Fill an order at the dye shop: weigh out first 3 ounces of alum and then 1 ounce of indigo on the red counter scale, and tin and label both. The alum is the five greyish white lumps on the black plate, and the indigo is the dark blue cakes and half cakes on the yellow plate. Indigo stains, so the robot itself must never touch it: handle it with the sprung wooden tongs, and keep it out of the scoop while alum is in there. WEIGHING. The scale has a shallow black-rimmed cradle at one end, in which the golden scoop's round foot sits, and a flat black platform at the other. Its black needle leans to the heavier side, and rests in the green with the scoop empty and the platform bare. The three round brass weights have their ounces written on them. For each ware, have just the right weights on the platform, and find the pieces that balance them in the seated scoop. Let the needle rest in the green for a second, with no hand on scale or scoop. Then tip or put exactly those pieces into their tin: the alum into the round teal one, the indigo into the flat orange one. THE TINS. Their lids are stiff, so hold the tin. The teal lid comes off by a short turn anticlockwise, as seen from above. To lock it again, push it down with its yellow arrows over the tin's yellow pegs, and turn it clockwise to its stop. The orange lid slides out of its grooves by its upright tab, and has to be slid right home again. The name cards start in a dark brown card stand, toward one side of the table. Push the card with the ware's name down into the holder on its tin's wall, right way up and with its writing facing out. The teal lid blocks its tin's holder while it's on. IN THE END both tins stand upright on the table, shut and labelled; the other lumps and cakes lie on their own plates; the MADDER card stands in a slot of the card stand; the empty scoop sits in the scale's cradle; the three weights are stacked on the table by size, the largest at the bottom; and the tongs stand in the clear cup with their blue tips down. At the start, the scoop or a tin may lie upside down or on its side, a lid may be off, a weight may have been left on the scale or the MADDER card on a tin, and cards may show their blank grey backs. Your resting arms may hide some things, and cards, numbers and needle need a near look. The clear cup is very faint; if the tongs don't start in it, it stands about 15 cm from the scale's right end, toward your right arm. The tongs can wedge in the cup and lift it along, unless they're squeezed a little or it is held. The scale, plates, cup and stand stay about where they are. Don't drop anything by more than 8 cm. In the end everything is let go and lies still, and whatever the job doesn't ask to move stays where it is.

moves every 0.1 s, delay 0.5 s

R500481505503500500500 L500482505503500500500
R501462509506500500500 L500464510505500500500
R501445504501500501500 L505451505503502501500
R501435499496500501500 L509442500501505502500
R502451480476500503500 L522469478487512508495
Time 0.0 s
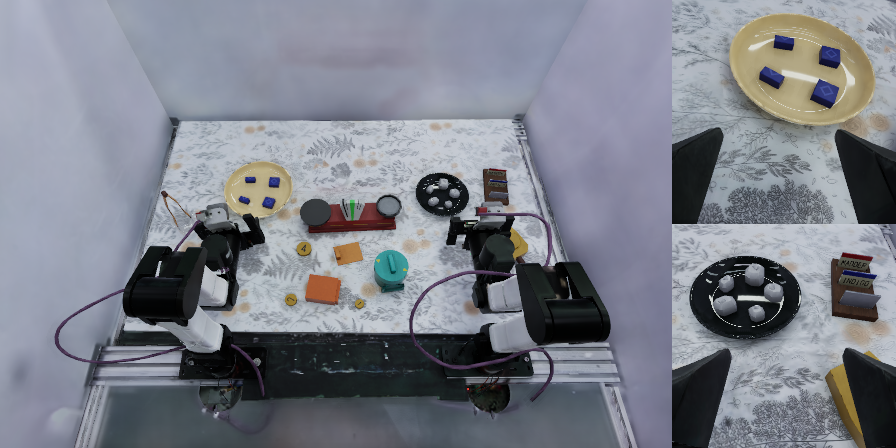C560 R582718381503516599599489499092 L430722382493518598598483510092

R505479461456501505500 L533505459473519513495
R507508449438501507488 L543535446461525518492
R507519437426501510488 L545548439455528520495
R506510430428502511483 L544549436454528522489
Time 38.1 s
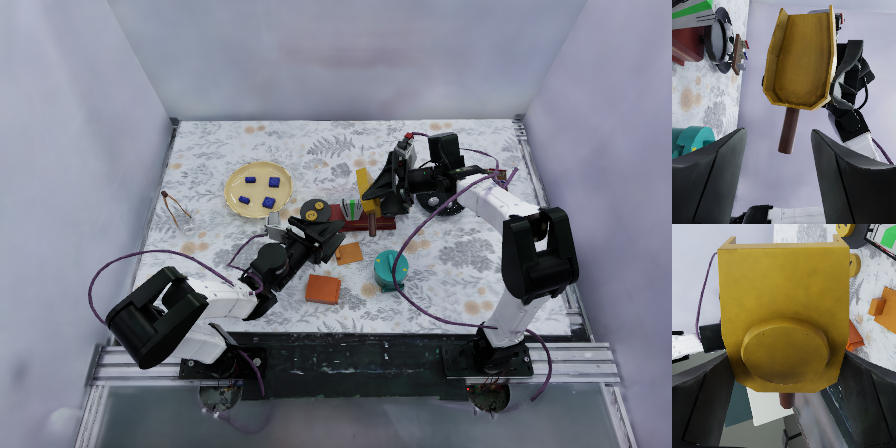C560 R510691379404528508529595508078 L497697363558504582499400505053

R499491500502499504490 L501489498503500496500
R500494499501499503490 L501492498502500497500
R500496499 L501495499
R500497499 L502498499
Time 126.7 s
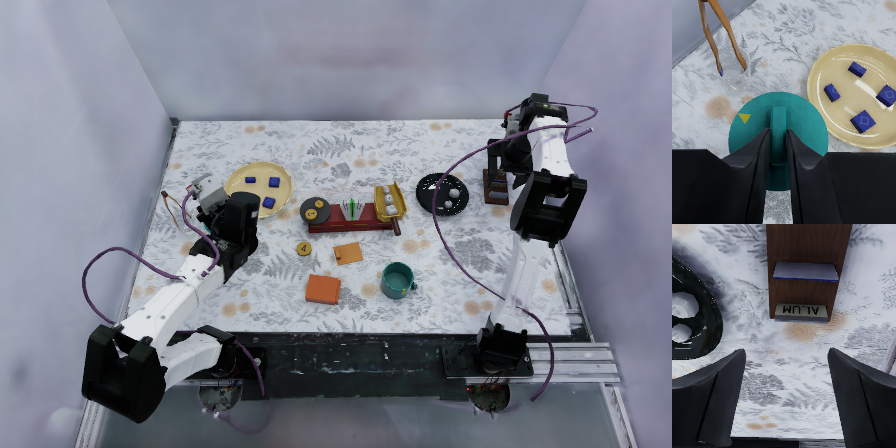C560 R608723411497599516599505491067 L425696371442538572577496564012

R501495506503500499500
R500495505
R499495504
R499496503
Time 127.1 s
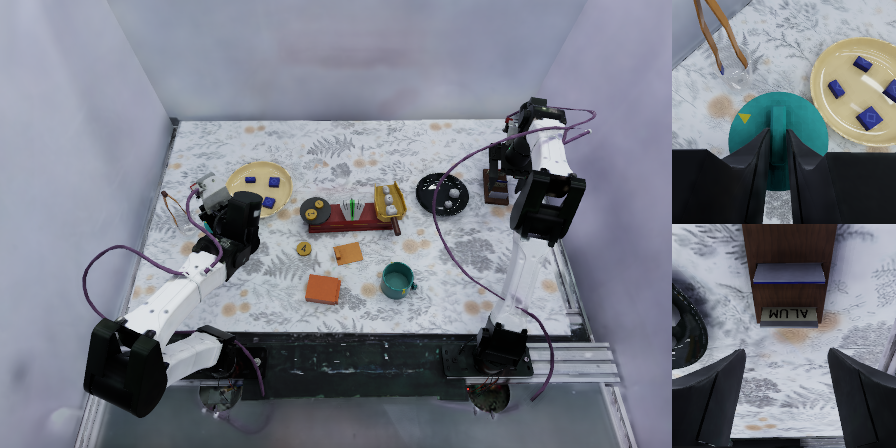C560 R610726410500599512599501487067 L425698371442539572578500563012

R499497502
R499498501
R499498501
R498498500
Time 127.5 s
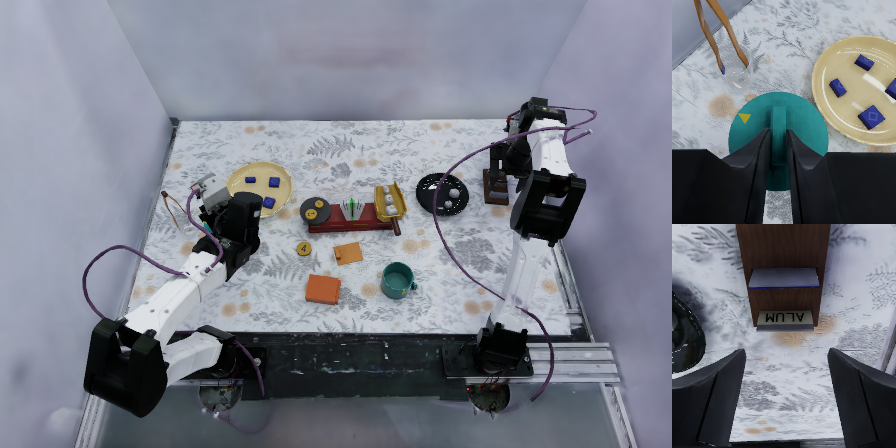C560 R611726411501599514599500487067 L424698371442539571578500563012

R498498500
R498499500
hold
R499503500502499500500
R499507501504500500500
R499514501504500500500
R498516500504499500500
R499509503505499499500
R499504504505499499500
R499497504505499499500
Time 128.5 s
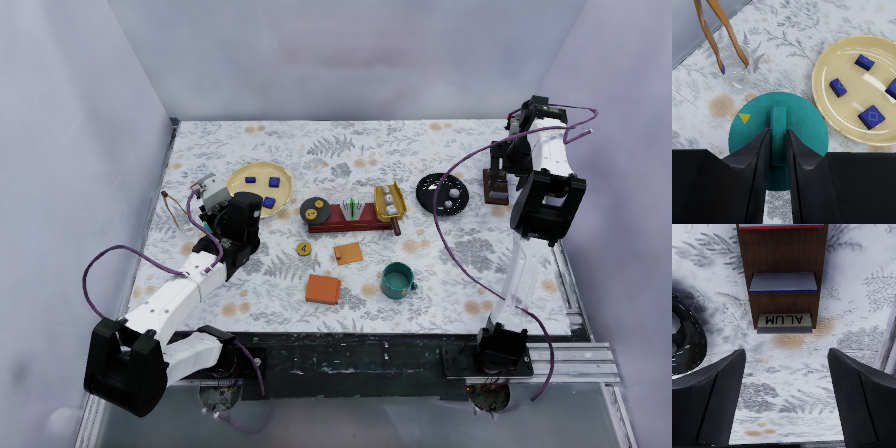C560 R611727412502599515599500487067 L424698371442539571578500563012

R499494502504500499500
R499493499
R499492498
R499492497
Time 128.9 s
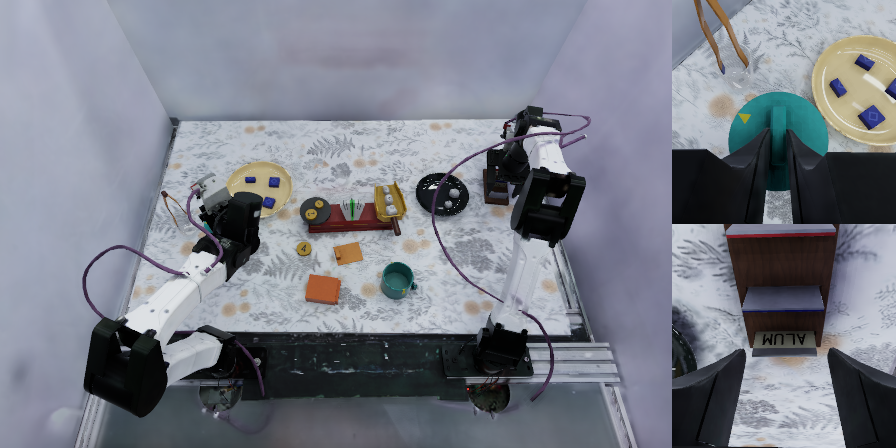C560 R611734411502599515599500487067 L424698371442539571578500563012

R498493496
R498493497
R499495499
R500499500500500500460
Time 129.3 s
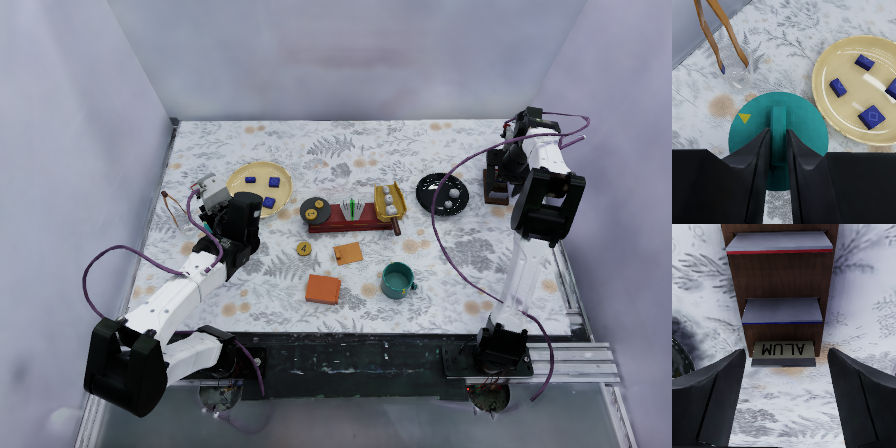C560 R611734413502598518599500487067 L424698371442539571578500563012

R500503500499500501460
R500504499499500501460
R500503499499500501460
R500503499499500500460
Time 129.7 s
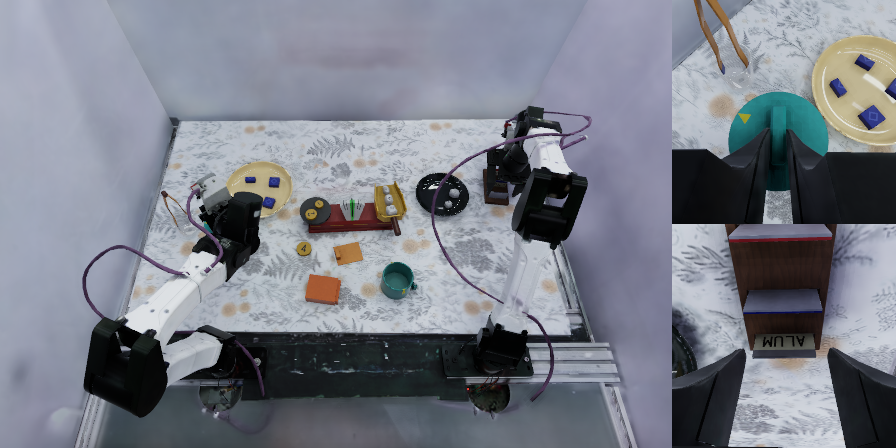C560 R611732412503598519599500487067 L424698371442539571578500563012

R499503499499499500460
R500499501
R501495503501500500490
R502492503
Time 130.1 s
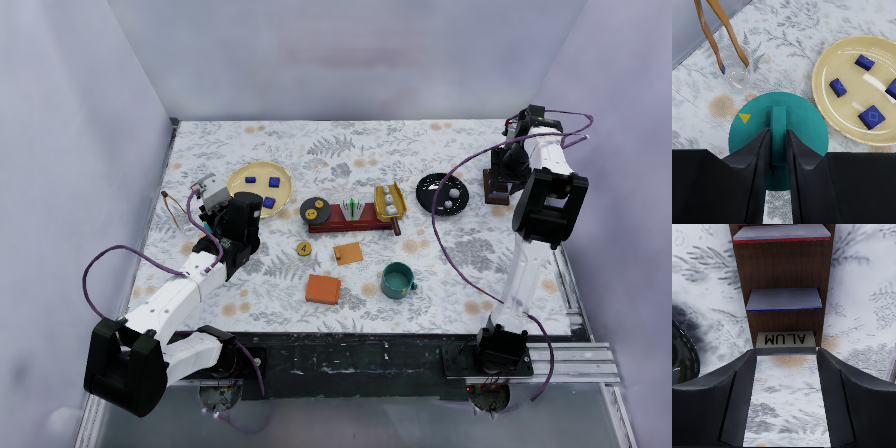C560 R611731412503598520599500487049 L424698371442539571578500563012

R501489504
R500491501500500500490
R499494498498499500490
R500497498
R500497499
R501498500
R501498501
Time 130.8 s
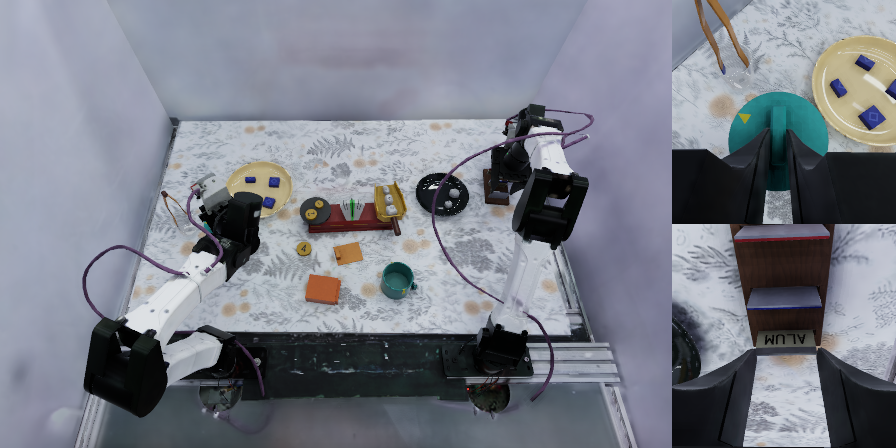C560 R611730412503598520599500487049 L424698371442539571577500563012

R501498501
hold
R501503500
R500505499
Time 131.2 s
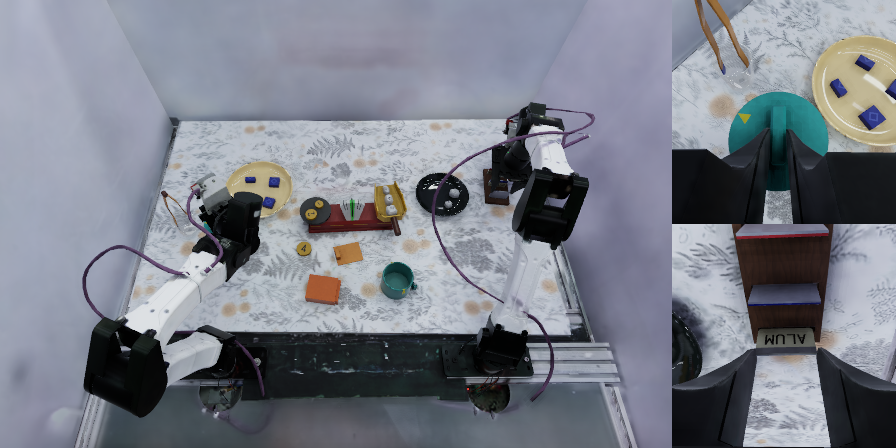C560 R611730412502598519599500487049 L424698371442539571577500563012

R500506499
R500505499
R500503500
hold
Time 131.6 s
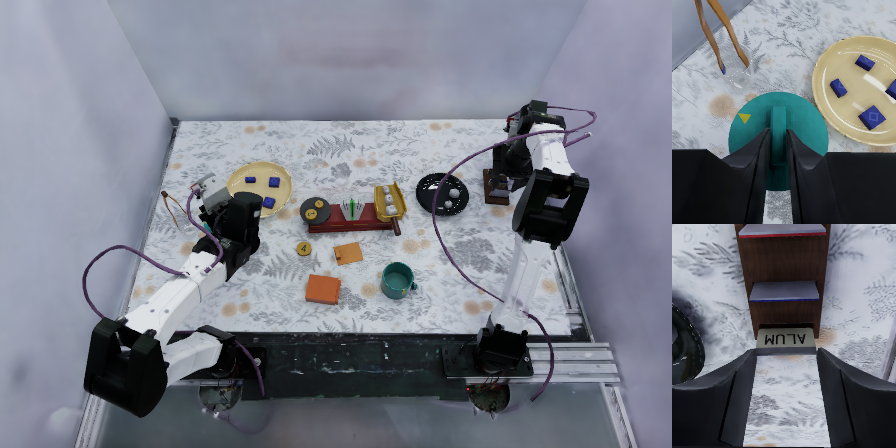C560 R611728412503598520599500487049 L424698371442539571577500563012

hold
R498485503503501500490
R495468505506502499490
R478473485504510500490
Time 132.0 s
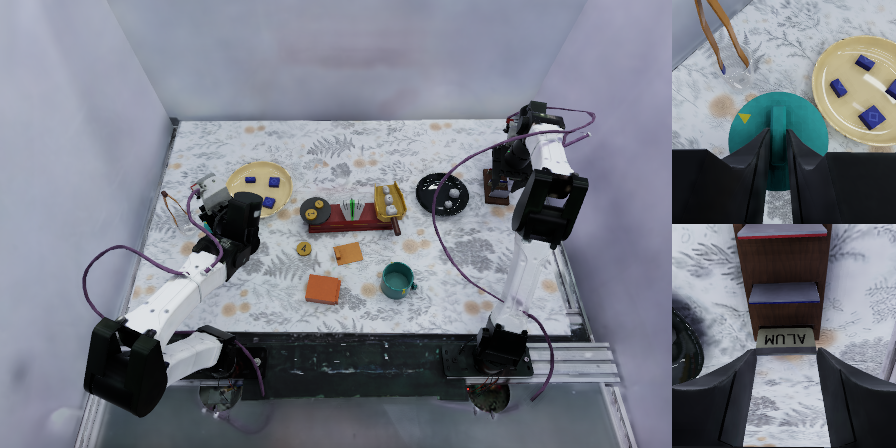C560 R611729412502598519599500487049 L424698371442539571577500563012

R460480464501518501490
R444483447500525501490
R440480449503529500490
R444480458507532498490
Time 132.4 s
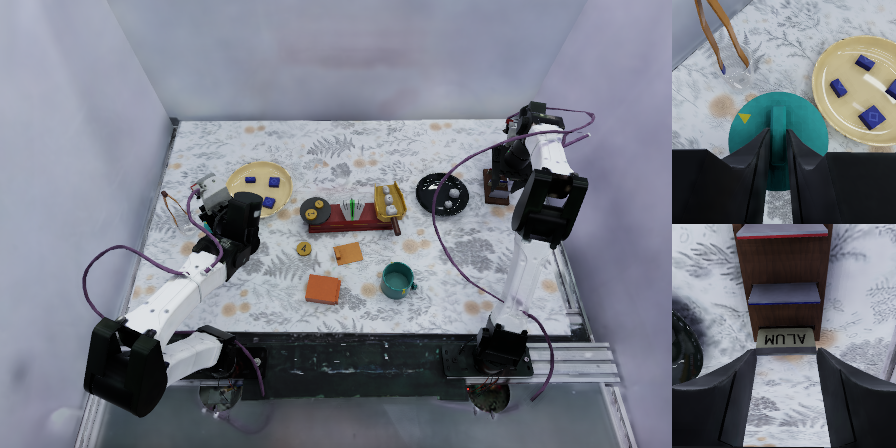C560 R611728412502598519599500487049 L424698371442539571577500563012

R448483460508534498490
R450488457507536498490
R449490455506536499490
R448491453505537499490
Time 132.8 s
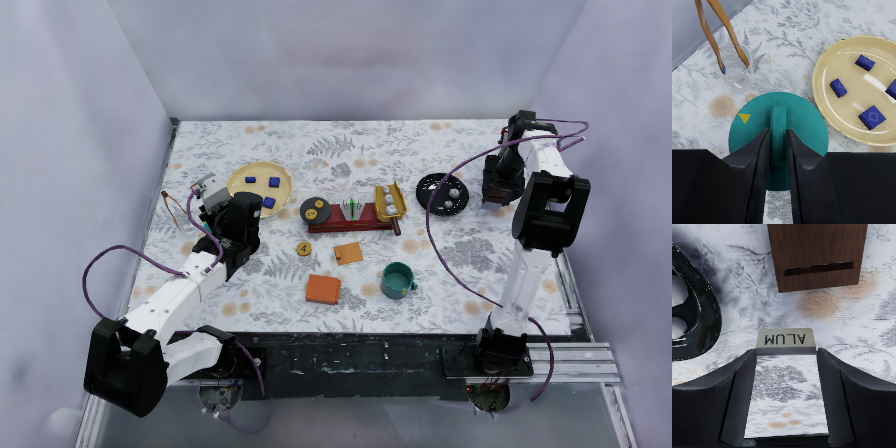C560 R597726396503599511596501473049 L424698371442539571577501563012

R448492453504537499490
R449493451503538499490
R450495448502538500490
R453496443500538500490
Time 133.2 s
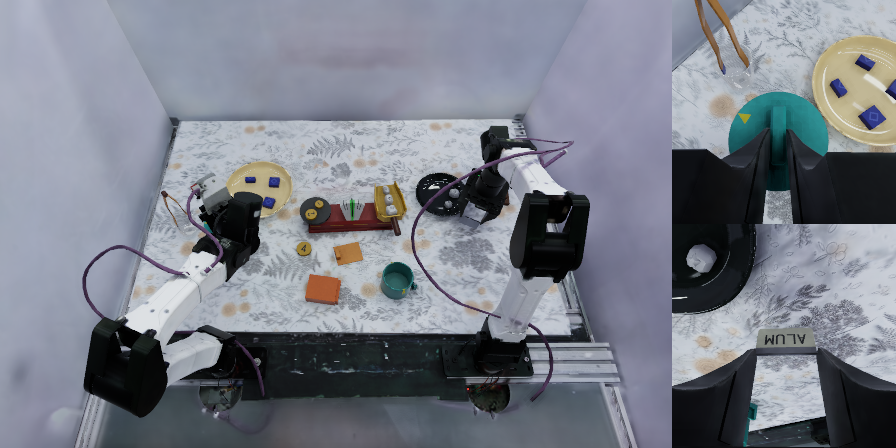C560 R580723381507599512586500449049 L424698371442539571577501563012

R455496442499539499490
R463501448499536498490
R471507454498533498490
R488516467498526496490
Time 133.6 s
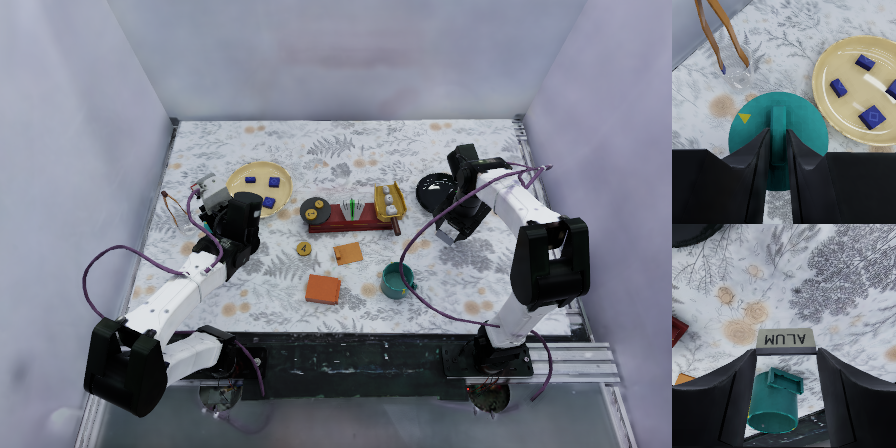C560 R562720368509599513569503428049 L424698371442539571577501563012

R500520478497520495490
R507515488498514496490
R508510492499509496490
R507508494500506497490
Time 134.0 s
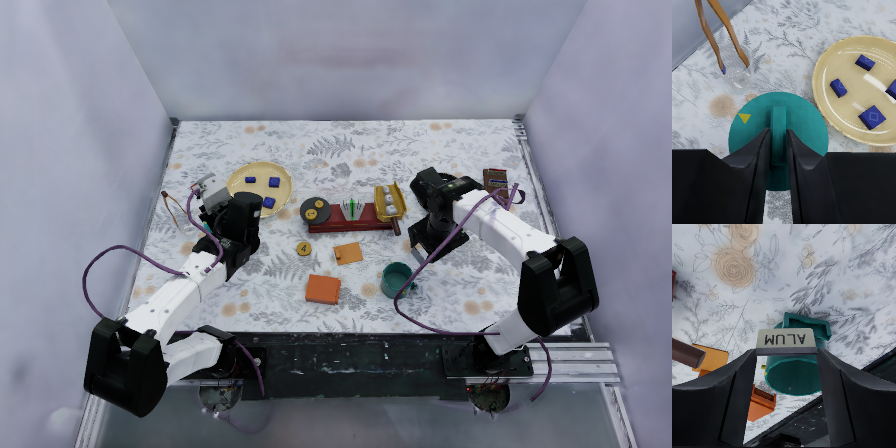C560 R546719353510599510549504413049 L424698371442539571577501563012

R507508494500504497490
R507508494499503497490
R507507494500502497490
R506505495500502497490
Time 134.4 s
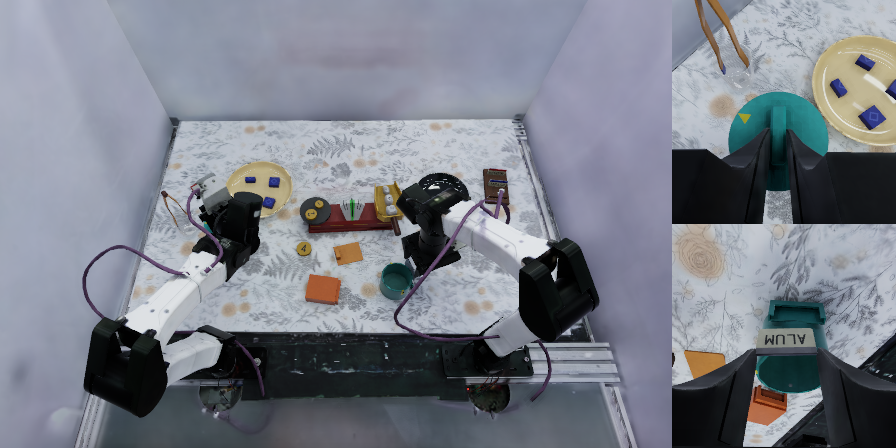C560 R544722349512599506536502407049 L424698371442539571577501563012

R504502497
R502499500
R501498501
R501498500
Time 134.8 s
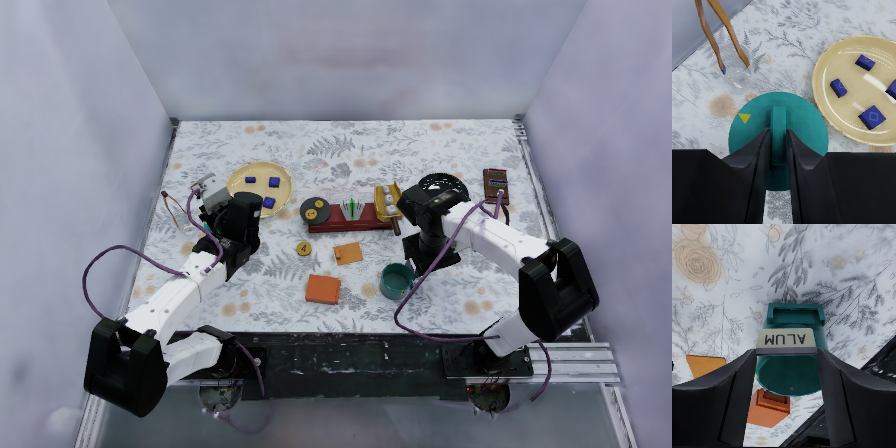C560 R545723349513599505534501406049 L424698371442539571577501563012

R500498500
hold
hold
hold
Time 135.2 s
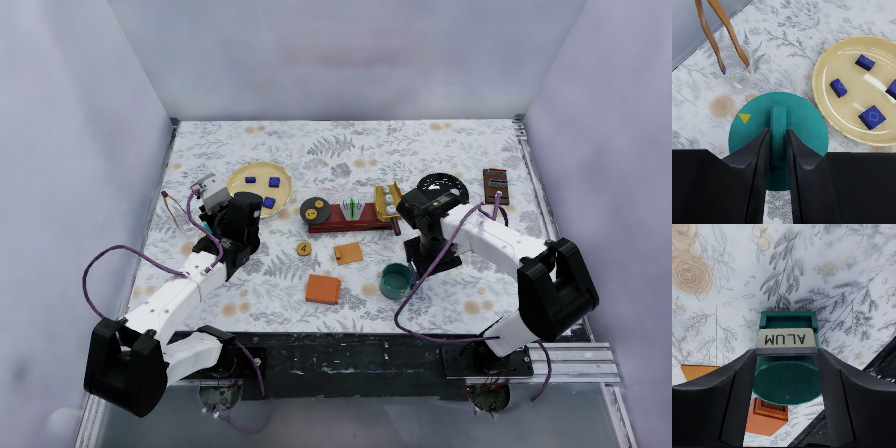C560 R546724348516599505532500405049 L424698371442539571577501563012

hold
R499500498
R499501498
R497502497500501499490
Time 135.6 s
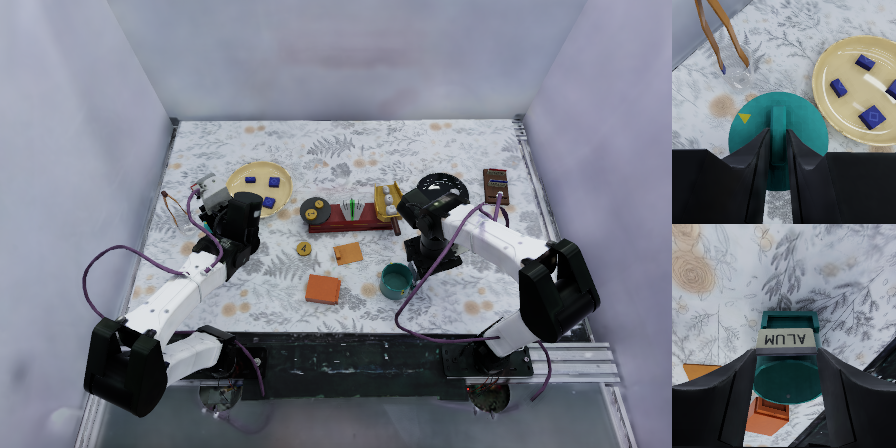C560 R546724348515599506532501405049 L424698371442539571577501563012

R496503496500502498490
R496504496500502498490
R498504496500502498490
R500504498499502498490
R501504498
R501503498
R501503498
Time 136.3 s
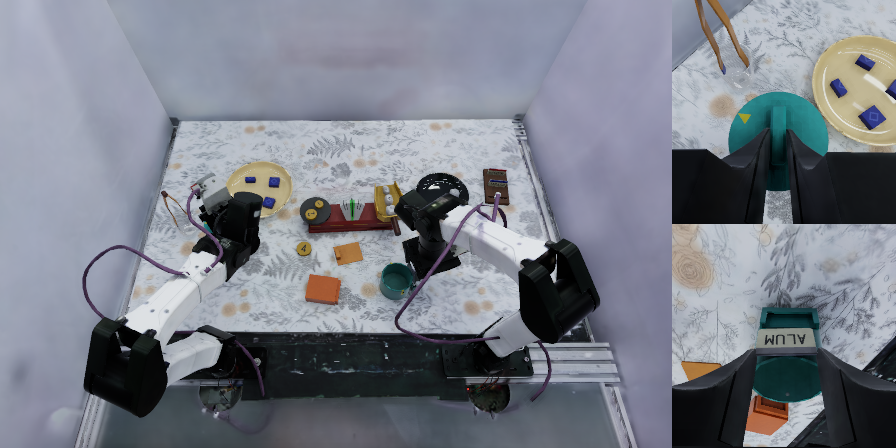C560 R545724347516599507532502405049 L424698371442539571577501563012

R501503498
R501503498
R501503498
R501503498
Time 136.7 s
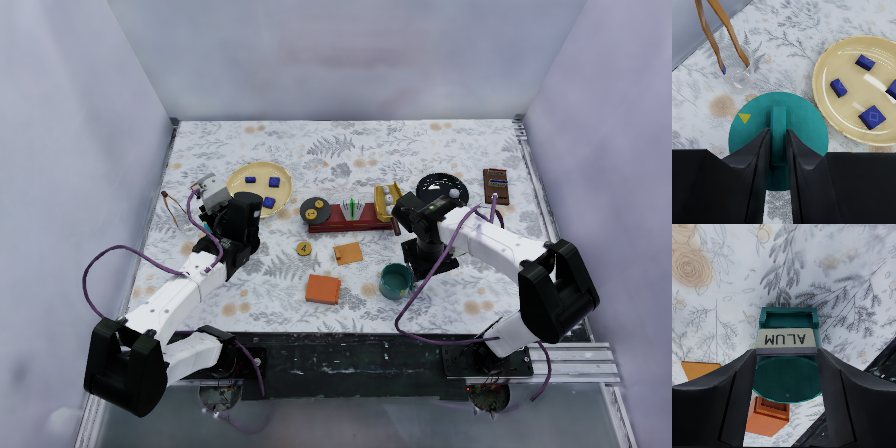C560 R544724347516598507531502405049 L424698371442539571577501563012

R501502498
hold
hold
hold
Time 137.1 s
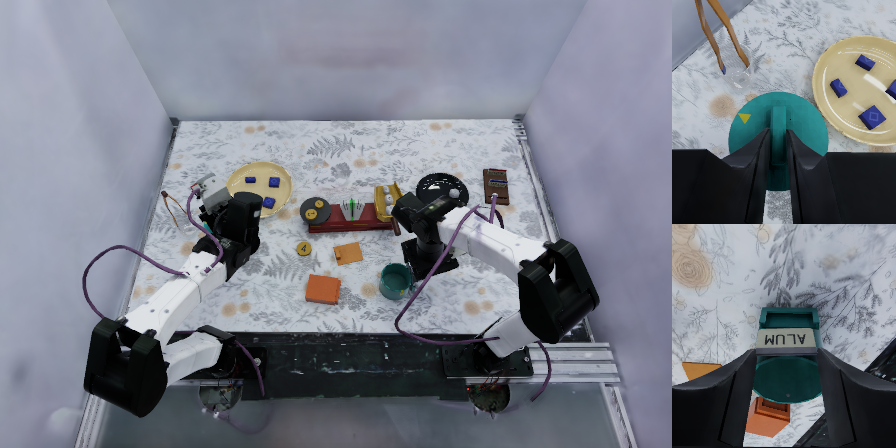C560 R544724347517598507531502405049 L424698371442539571577501563012

hold
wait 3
R500500499
hold
hold
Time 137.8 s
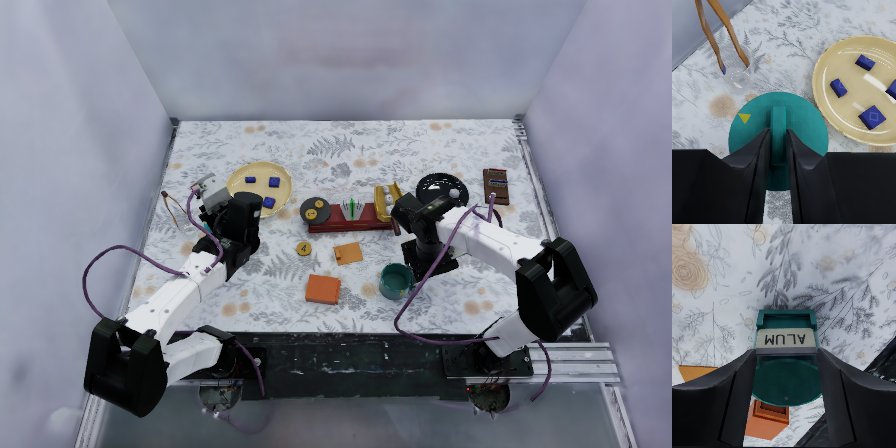C560 R545725346518598506531500405049 L424698371442539571577501563012

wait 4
R499502500
R499505500
R499508500
R499509502
R498510501
R498511502
R496510504
R496509505
R496510505
R496509505
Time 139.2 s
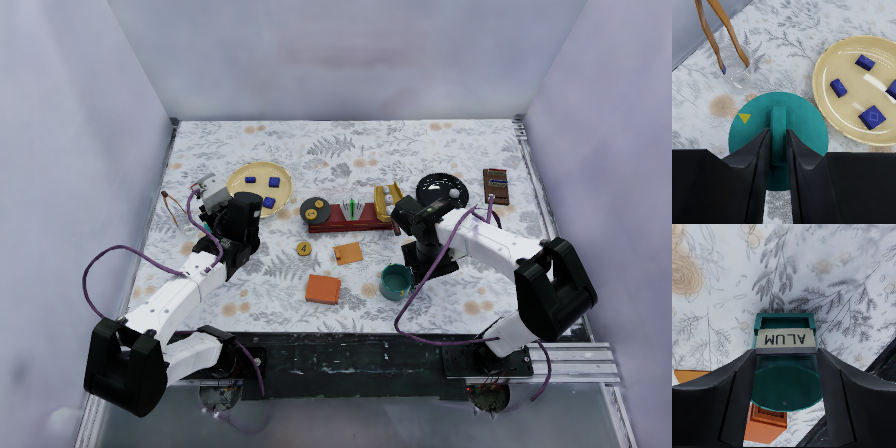C560 R546727345519598505531499405049 L424698371442539571577501563012

R496507506
R495505506
R495503506
R495503506
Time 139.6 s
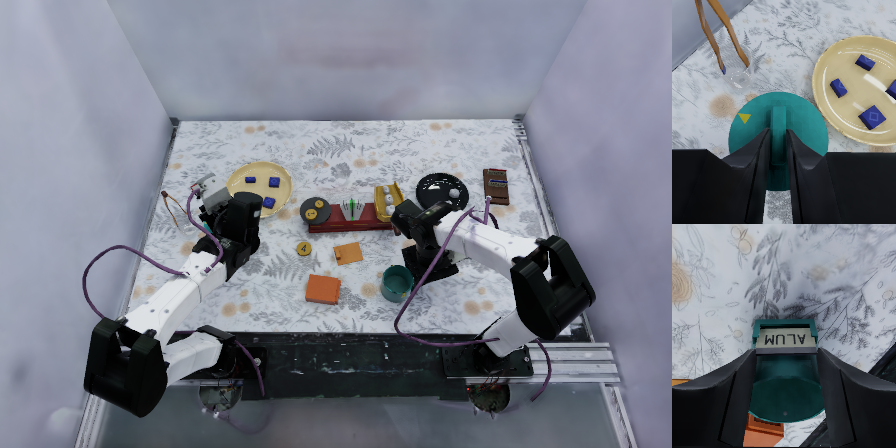C560 R546729345519598504531498405049 L424698371442539571577501563012

R495503506
R495503506
R495503506
R500500500500500500490
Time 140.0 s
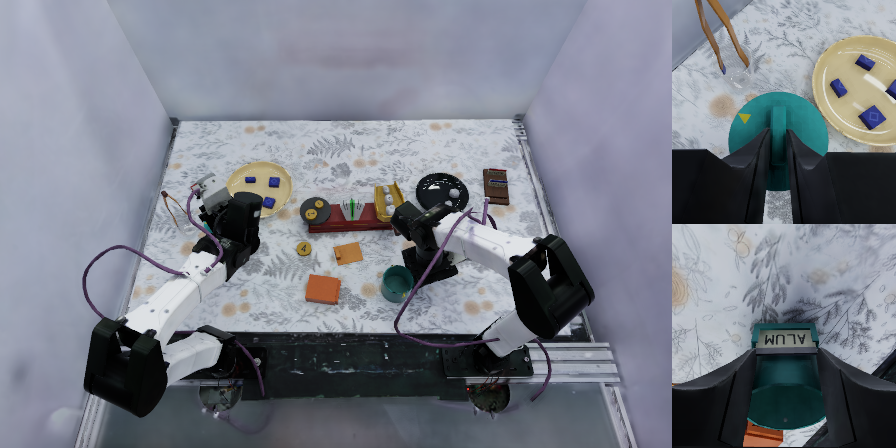C560 R546730345519598504531498405049 L424698371442539571577501563012

R500500500
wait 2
R499500501500500500514
R499500501500500500514
R499500501500500500514
hold
R500497500
R500497500
R500497500
R500497500
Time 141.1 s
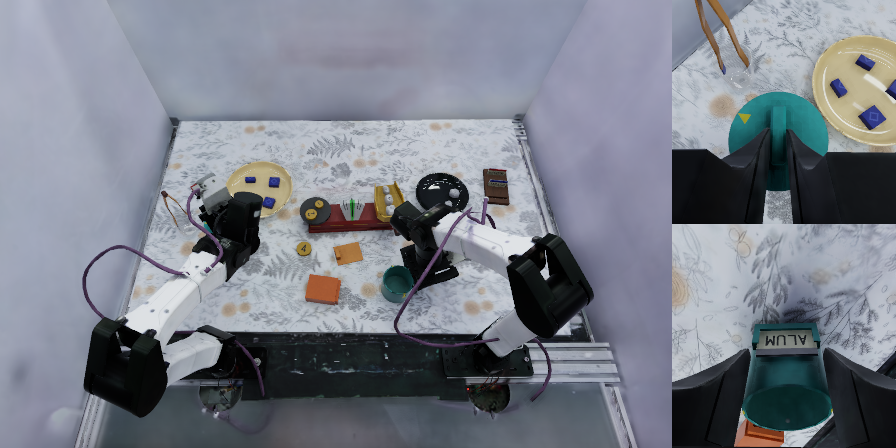C560 R546731345519598504531498405061 L424698371442539571577501563012

R500497500
R501498500
R500498500
R500498500
R500498500
R500498500
R500498500
R500498500
R500498501
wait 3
R501488508503500502500
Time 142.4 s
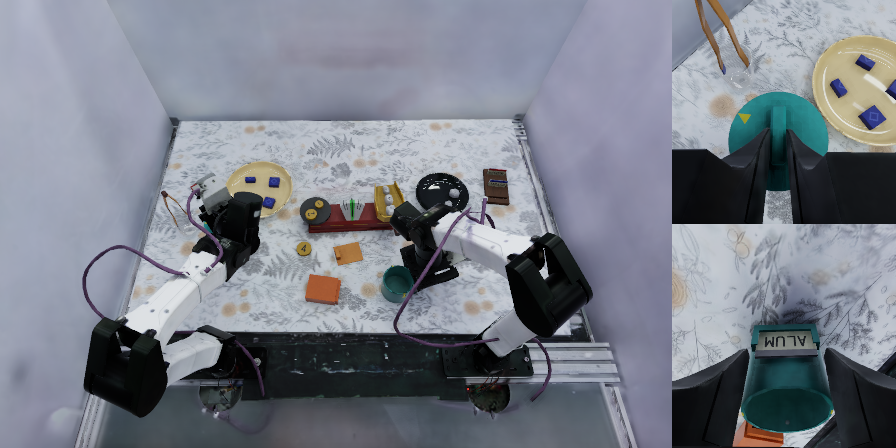C560 R546731345519598504531498405062 L424698371442539571577501563012

R502476514505501503500
R507467516505499503500
R513465515504498502500
R508471517506482500500
R499476521508468498500
R489480528512455496500
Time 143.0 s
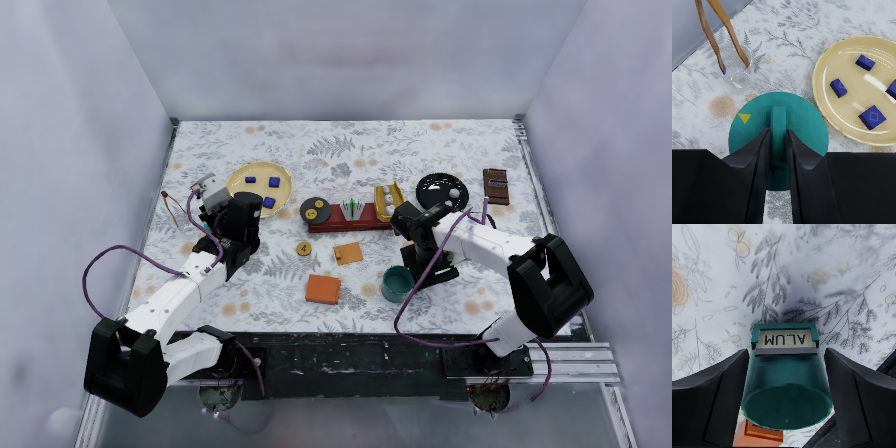C560 R545729346518598506531500405062 L424698371442539571577501563012

R484481536516449495500
R481482543519447494495
R478482546521445492495
R476481550524445489490
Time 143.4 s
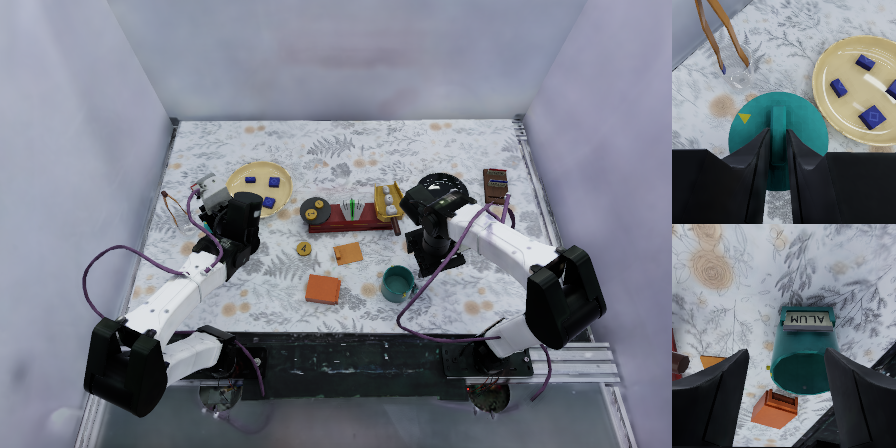C560 R546718351513598514537508407062 L424698371442539571577501563012

R476482553526446487493
R476483555527448484489
R476482557528449482493
R480493552526455482491
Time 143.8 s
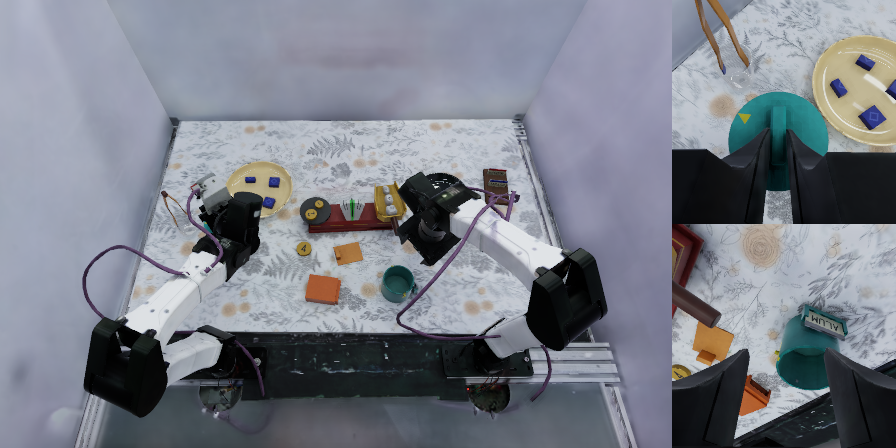C560 R542713358507595529573515434058 L424698371442539571577501563012

R484504545524460482495
R489512534518472487500
R493519524513481490500
R494516517508489494500
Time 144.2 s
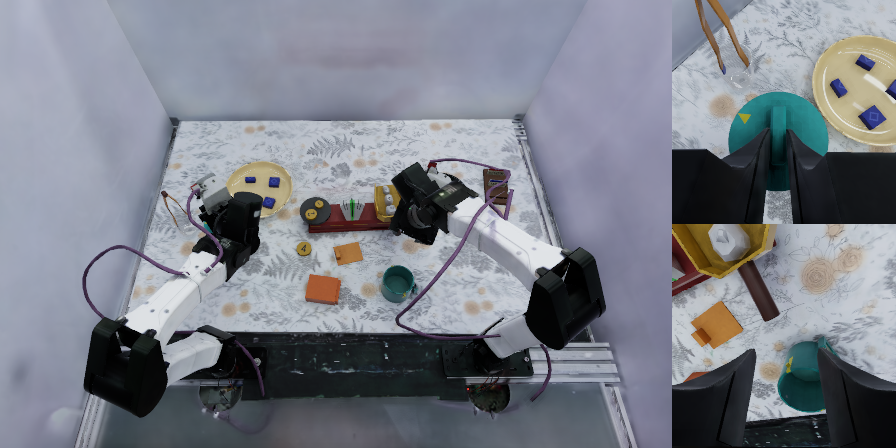C560 R537708368497588548597515479046 L424698371442539571577501563012

R494510515507493497500
R494506513506496499500
R495506511505497499500
R496508509504497499500
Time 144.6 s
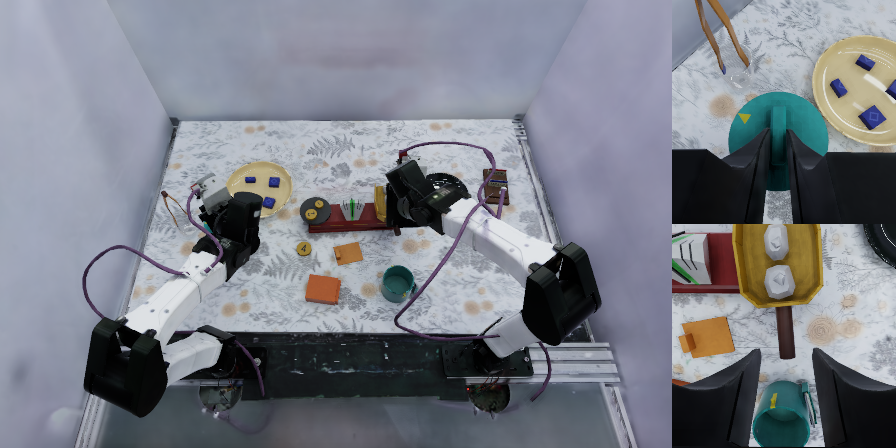C560 R534709376491580559599504511042 L424698371442539571577501563012

R497508508503498499500
R497507507503498499500
R496503507503499500500
R497499506503499501500
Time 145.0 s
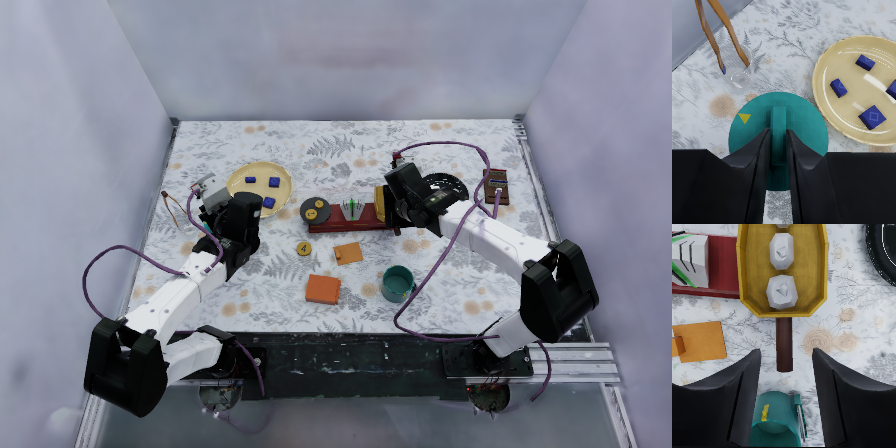C560 R533710378489579561599502514042 L424698371442539571577501563012

R497497504
R499498502
hold
hold
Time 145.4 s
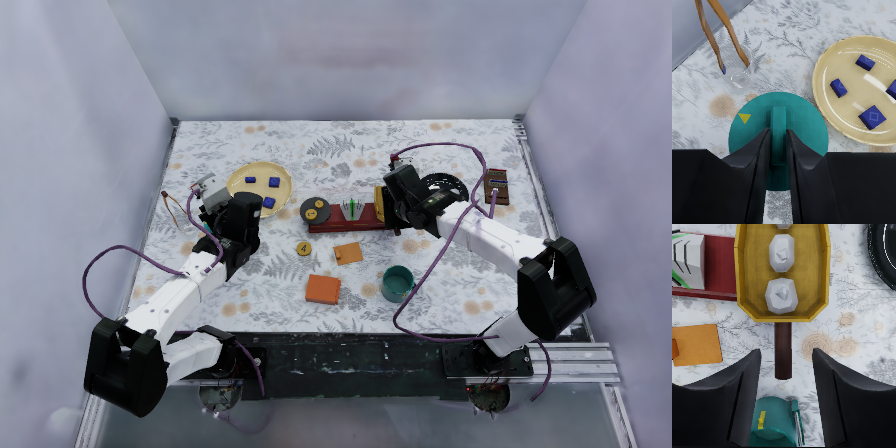C560 R533713379490578562599500516042 L424698371442539571577501563012

R501501498
R501501498
R501501498
hold
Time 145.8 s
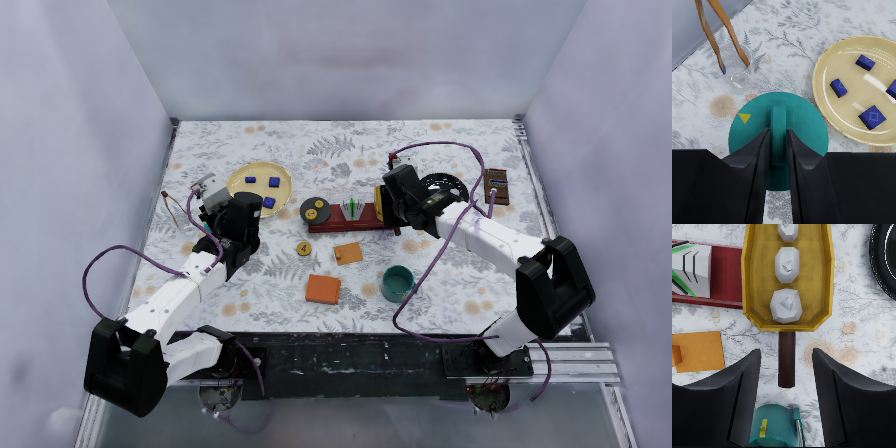C560 R532712380489576564599501517042 L424698371442539571577501563012

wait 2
R501505498
R501511498500502500500
R501517498
R499518501
R496514504502502502500
R495511505502501502500
R495505506502501503500
R495502505502501503500
R495500504502501502500
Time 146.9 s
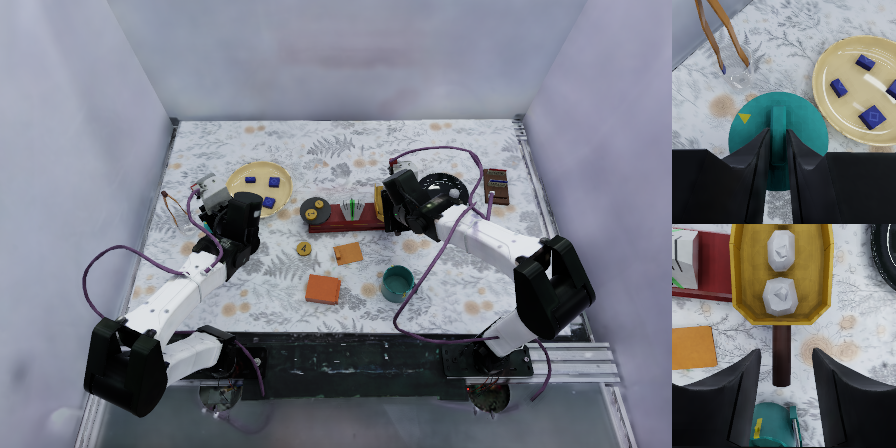C560 R534717378490578562599499517042 L424698371442539571577501563012

R496500504
R497501503
R497501502
R497501502
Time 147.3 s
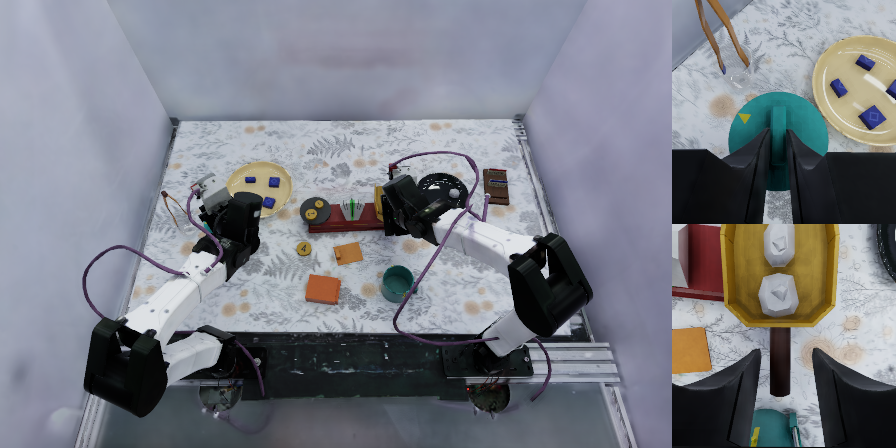C560 R533719378490578562599499517042 L424698371442539571577501563012

R498501501
R499500501500501501460
R500500500500501500460
R500500500500501500472
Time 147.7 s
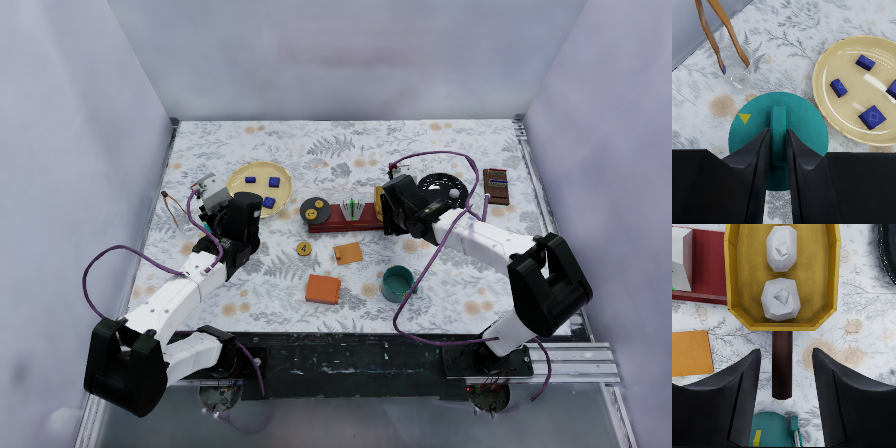C560 R533719379489577563599500517042 L424698371442539571577501563012

R501500500500500500485
R501500500500500500485
R501500500500500500485
R499493502501500501490
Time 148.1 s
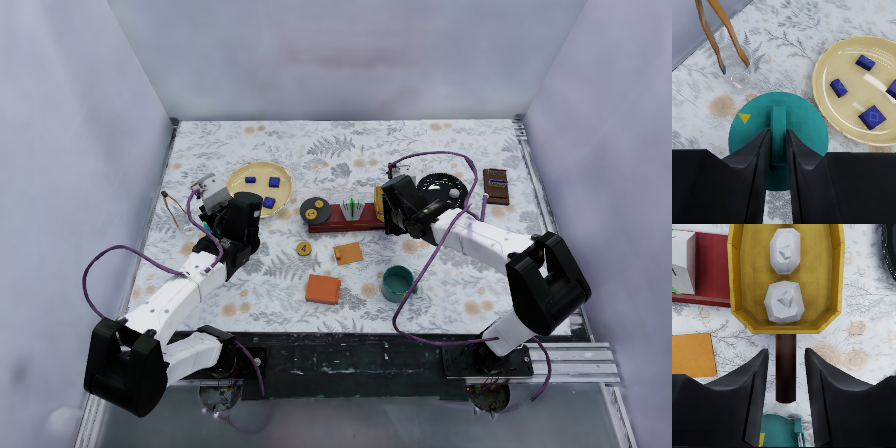C560 R532719379489577563599501516016 L424698371442539571577501563012

R498487504
R498483504
R498480504502500501490
R500482502501500501490
R501485500500500500490
R501486500
R501486500
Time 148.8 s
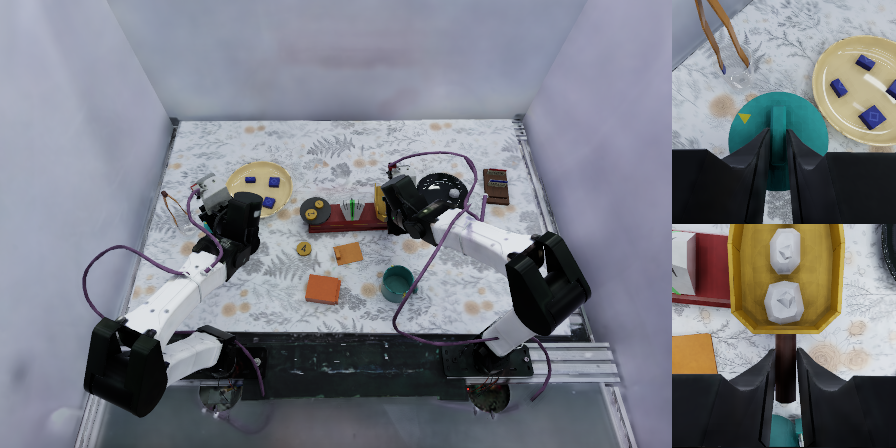C560 R532719379489577563599501516016 L424698371442539571577501563012

R501486500
R501486500
R501486500
R501486500
